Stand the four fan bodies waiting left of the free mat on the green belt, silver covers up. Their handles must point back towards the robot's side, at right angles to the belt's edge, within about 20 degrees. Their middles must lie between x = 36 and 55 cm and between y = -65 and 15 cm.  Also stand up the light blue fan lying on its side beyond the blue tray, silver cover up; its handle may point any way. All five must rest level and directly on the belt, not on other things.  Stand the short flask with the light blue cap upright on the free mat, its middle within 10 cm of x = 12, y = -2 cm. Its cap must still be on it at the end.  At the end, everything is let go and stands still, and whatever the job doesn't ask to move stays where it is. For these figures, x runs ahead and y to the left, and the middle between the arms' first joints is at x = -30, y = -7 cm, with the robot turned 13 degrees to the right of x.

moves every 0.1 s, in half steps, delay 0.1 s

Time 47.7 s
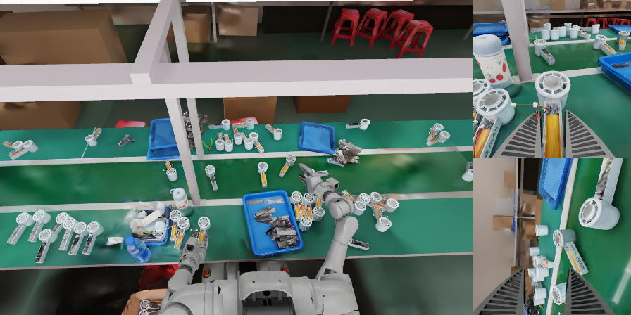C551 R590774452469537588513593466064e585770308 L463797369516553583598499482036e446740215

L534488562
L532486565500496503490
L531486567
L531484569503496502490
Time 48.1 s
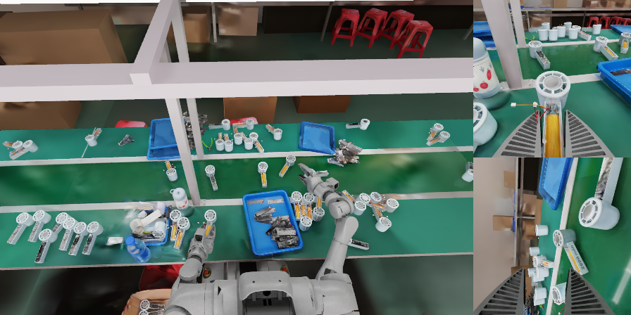C551 R590774452469537588513593466064e585770308 L471796379514554583599498485036e446753227

L530486568
L529488565502496501490
L529488565502494501490
L529488565
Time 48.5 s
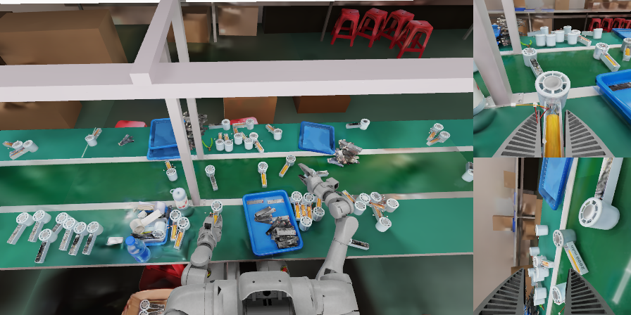C551 R590774452469537588513593466064e585770308 L478794391512553584599499487036e449765244

L529488565500496500490
L529486565
L531484567502496501490
L531486567
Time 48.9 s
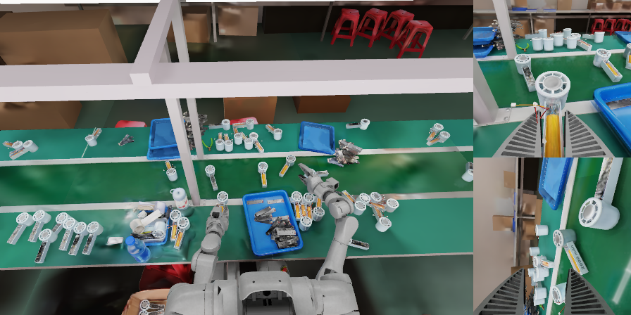C551 R590774452469537588513593466064e585770308 L486792404510553584599499489036e456772261

L532486565500496500490
L529484565
L531482567502496501490
L529484565
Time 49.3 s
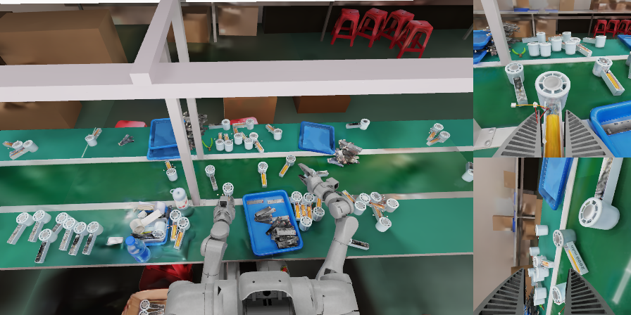C551 R590774452469537588513593466064e585770308 L492790416508553584600499492036e463774277

L532484565500496500490
L532484565
L538488564500496500490
L535490564
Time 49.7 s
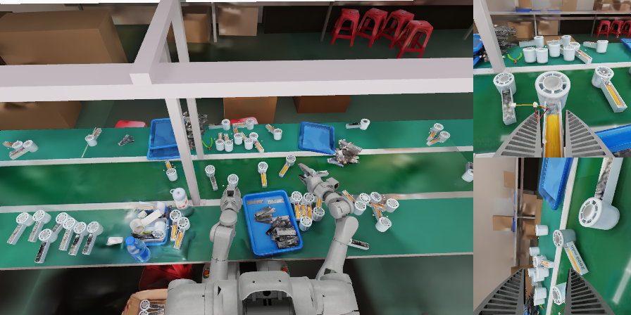C551 R590774452469537588513593466064e585770308 L499788428506554584600499494036e470773290

L541494564502496501490e524484559
L539496562
L543504560500496500490
L544506559
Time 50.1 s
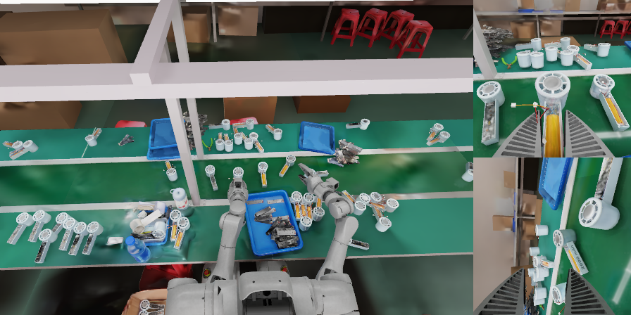C551 R590774452469537588513593466064e585770308 L507788440503554584600499497036e476770301

L546514553
L544518551502496501490e505480545
L544524549e501480547
L539526548500496503490
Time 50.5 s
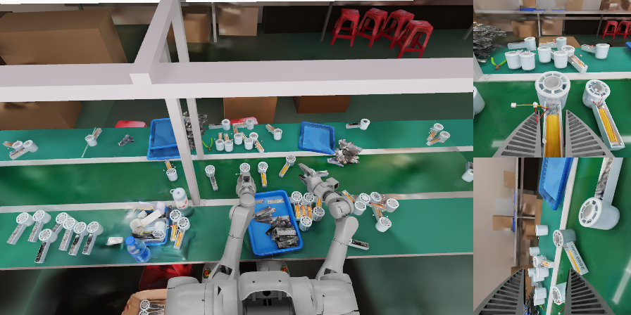C551 R590774452469537588513593466064e585770308 L517792450501554584600498499036e480766310

L541530546
L544528541500498500490e501474547
L525516527e488482538
L505518521
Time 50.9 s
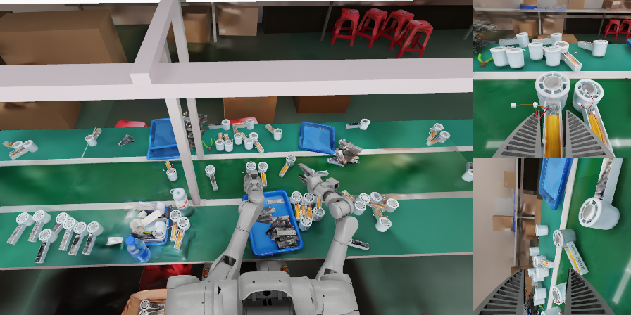C551 R590774452469537588513593466064e585770308 L526798458500554584600498501036e482762317

L506526516
L511530513
L509516509502500501490e478490524
L504512505e474492523
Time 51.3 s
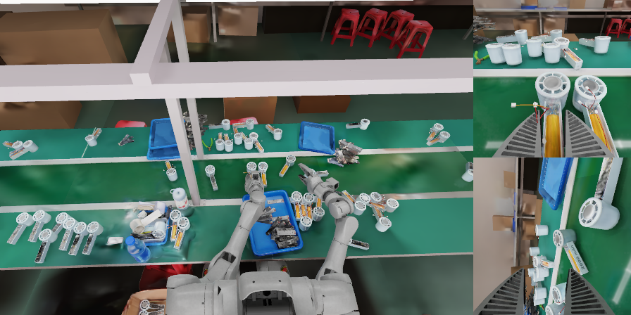C551 R590774452469537588513593466064e585770308 L528803460500554584600498502036e480760321

L481514509
L491516506
L499514504
L498512503e485494514
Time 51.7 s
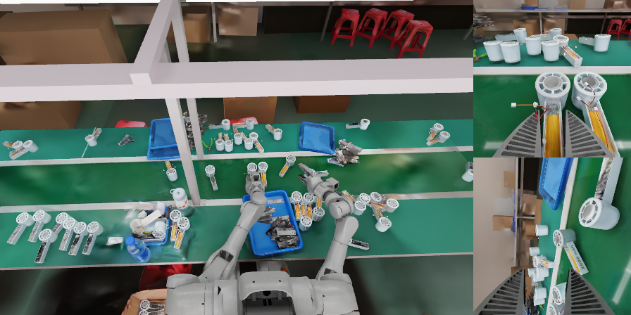C551 R590774452469537588513593466064e585770308 L527806461499553585600499502036e477759323

L499510502e481494516
L488508506
L491510506
L495506504
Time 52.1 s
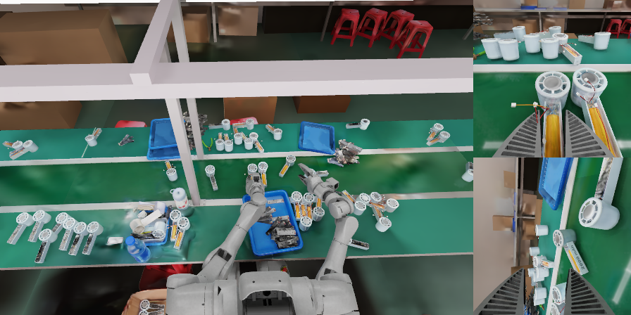C551 R590774452469537588513593466064e585770308 L528808461499553585600499502036e475759324

L497506500
L497506500
L497506500
L497506500
L497504500
L498504499
L498504499
L498504499
L498504499
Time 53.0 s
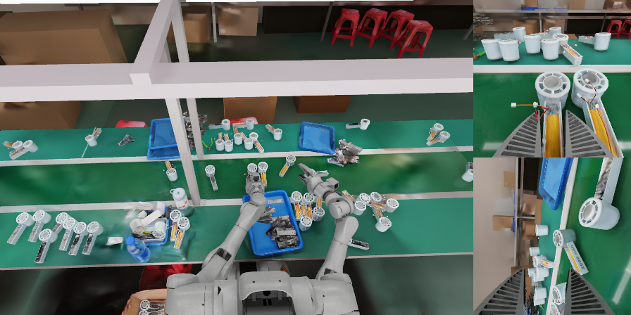C551 R590774452469537588513593466064e585770308 L528808462499553585600499502036e475759325

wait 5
L498502499500500500514
L498502499500500500513
L498502499500498500510
hold
